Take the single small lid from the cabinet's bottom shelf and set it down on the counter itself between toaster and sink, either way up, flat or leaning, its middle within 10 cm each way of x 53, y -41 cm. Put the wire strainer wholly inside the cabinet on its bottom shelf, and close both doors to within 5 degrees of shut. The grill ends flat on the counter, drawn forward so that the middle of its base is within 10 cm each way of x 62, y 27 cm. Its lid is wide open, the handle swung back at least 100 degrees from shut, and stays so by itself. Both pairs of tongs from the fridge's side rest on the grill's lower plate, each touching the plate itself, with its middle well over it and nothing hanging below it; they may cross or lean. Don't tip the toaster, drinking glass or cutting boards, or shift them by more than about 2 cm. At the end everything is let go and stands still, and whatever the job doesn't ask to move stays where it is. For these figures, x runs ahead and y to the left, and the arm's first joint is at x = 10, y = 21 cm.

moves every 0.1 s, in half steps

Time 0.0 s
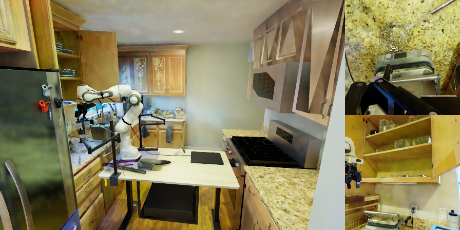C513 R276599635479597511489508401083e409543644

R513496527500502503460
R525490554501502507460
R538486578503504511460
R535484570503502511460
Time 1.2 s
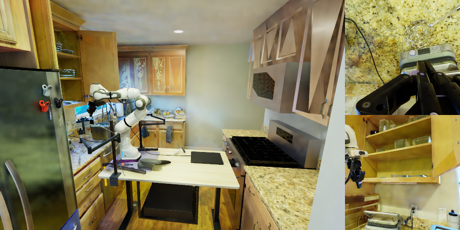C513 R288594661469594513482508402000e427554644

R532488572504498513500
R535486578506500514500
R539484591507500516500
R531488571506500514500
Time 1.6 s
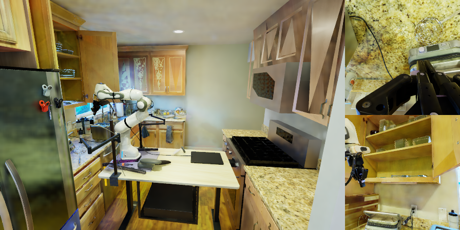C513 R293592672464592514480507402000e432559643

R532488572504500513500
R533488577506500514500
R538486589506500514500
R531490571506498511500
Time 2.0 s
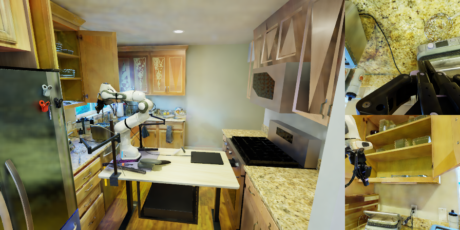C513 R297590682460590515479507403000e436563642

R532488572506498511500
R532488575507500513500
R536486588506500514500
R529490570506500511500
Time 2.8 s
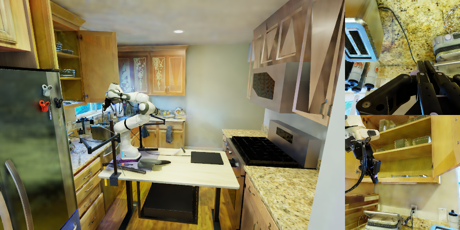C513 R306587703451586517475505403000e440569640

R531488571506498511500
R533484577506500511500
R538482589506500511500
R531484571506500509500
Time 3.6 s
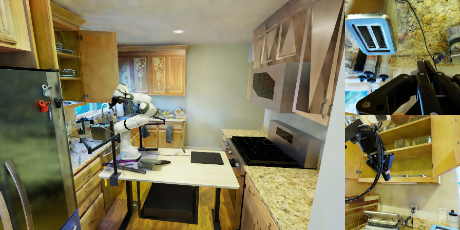C513 R315584723443580518473503404000e442572642

R529482578504500507500
R529482584506500506500
R533482596506502509500
R525486579506500506500
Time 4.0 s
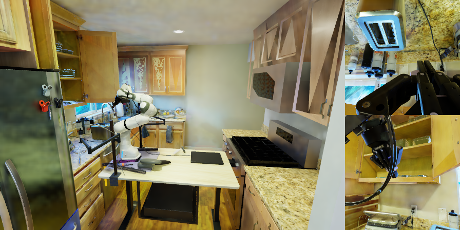C513 R320582734439577519472502404000e443572643

R525486582504500504500
R525482588504500504500
R528480599506500506500
R518484581504500504500
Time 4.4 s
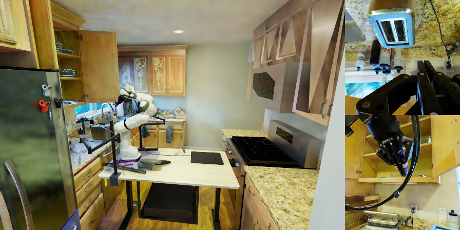C513 R325581744436574520470501405000e442571646

R518484584504500504500
R519482588504500504500
R525480602504500504500
R519484582
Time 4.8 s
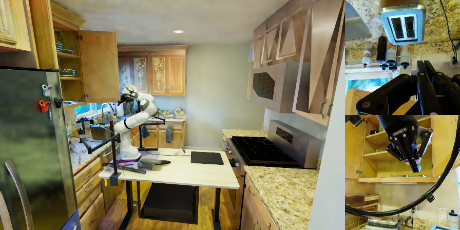C513 R329579754434572521469499405000e442570650

R518482586506500503500
R519482591
R525480602506500503500
R519484585
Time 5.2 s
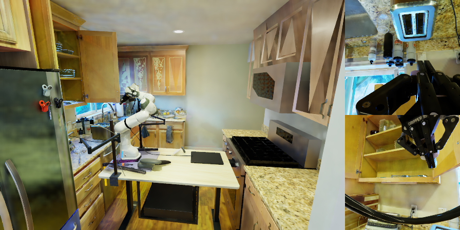C513 R332577765432570522468498405000e441569656

R516482588
R518480592
R520478603504500499500
R515484584
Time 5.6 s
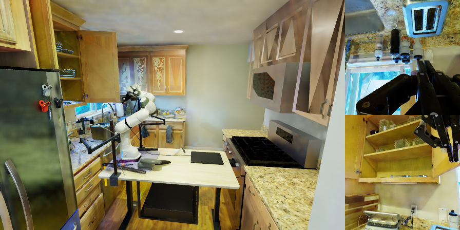C513 R335575776431568523468498405000e439567663

R501482583
R489480586501496496500
R485480579503496494500
R481478586501496493500
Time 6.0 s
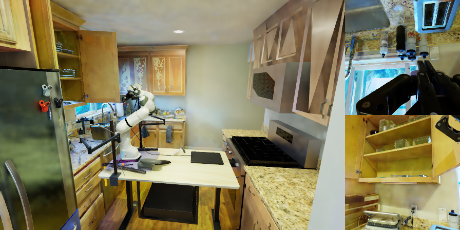C513 R334573787430567523467499405000e435565672

R478476592501496493500
R482478579500496494500
R467478566500494497500
R452476553503490500500
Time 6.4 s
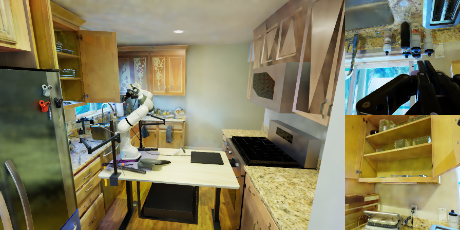C513 R329571797430567523468499405000e429563681

R436478526504488504500
R425480504504486507500
R448484473506488506500
R475488452504492504500
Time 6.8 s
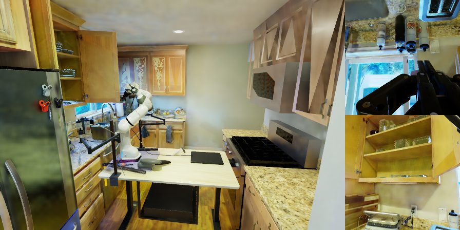C513 R321569797427566519473499404000e426563685

R492490435504494504500
R495490421504494504500
R496492408503494506500
R496492402501494507500
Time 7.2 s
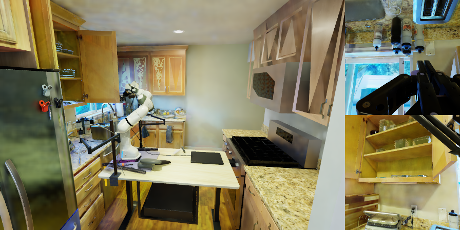C513 R322568788428567519475501403000e430563679

R495494395500496508500
R495494390499496507500
R494496408499498507500
R491496405499498507500
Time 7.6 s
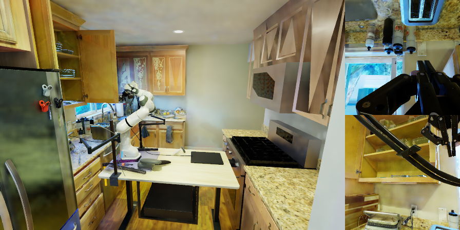C513 R323568775428567518476501403000e435565670

R491496402499498507500
R491496402499498507500
R488496397499498507500
R487498392499498507500
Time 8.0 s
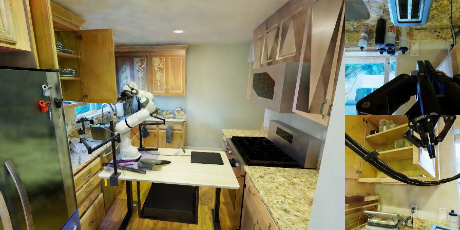C513 R322568762427567518477501403000e439567662

R484498390499498507500
R486498412499498507500
R485500414499498507500
R481500412499498507500
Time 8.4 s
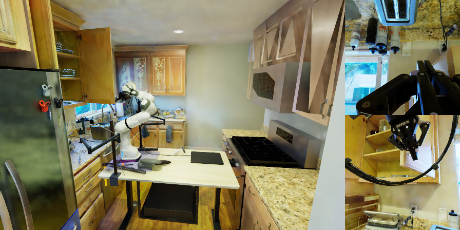C513 R320568749427566516479501402000e442570656

R478498404500498506500
R484498424
R478498418
R472500415499500507500
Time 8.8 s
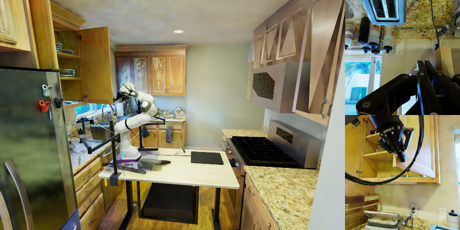C513 R317567738427566516480501402000e444573651

R467500406499500507500
R474500425
R472500423
R469500423499500504500
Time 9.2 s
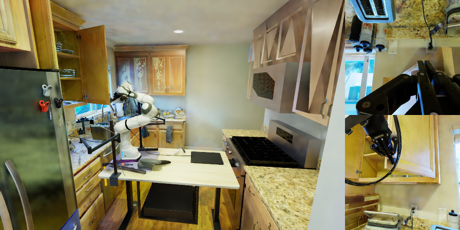C513 R313568728426566515481501402000e445576648

R464498415
R469498432
R465500430
R461500429500500506500
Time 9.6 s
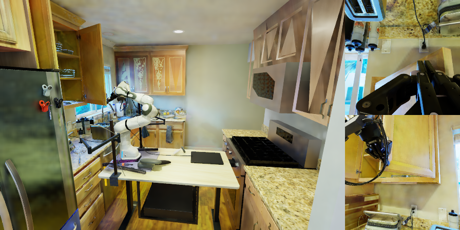C513 R307567716426566514482501402000e445576646

R454500422
R464500438
R459500436
R452498435499498504500
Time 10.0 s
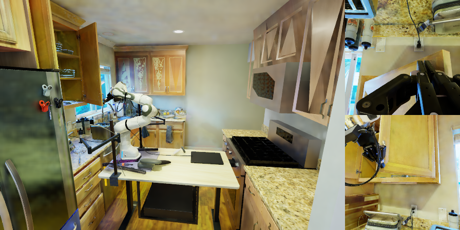C513 R301568706426565515482502402000e445576644

R443496427
R451496442
R442496442
R434496442
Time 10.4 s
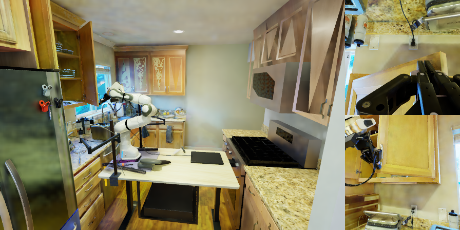C513 R295568697425565514483502402000e444574644

R426496436497498503500
R435496449
R431498450
R425496450
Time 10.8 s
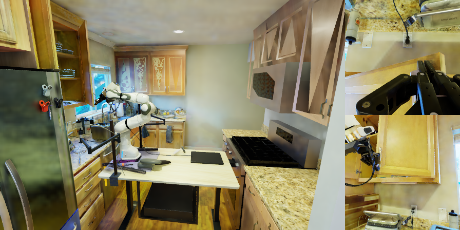C513 R286568689425564514484502401000e441570645

R417496444496498501500
R431496456
R424494457
R420490458
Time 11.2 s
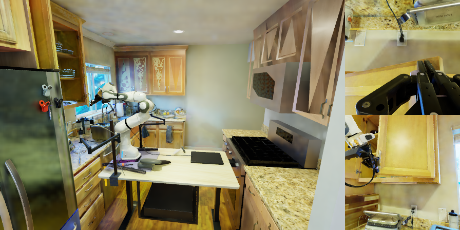C513 R277569682425564513485501401000e436563647

R410488454
R424488463
R417488464497498500500
R411488467
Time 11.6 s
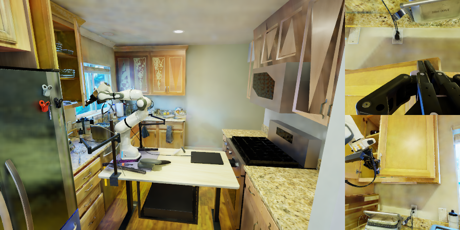C513 R267569676425564512485501401000e429556647

R401486463
R417488470
R411488472497498500500
R405488472
